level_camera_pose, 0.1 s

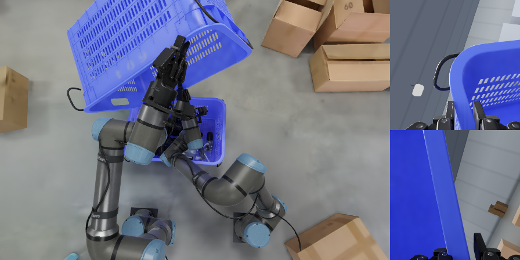R -73 914 488, -21 -35 91, 29 87 40, 24. L -34 461 355, 40 -34 85, 32 92 22, 24. Camera 1549, -1 96 27, 100 1 0
R482729372479465591529587540024 L491615339540466585532592522024

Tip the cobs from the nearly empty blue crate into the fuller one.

R484731366478476594533589531000 L490614345540472588537592512000
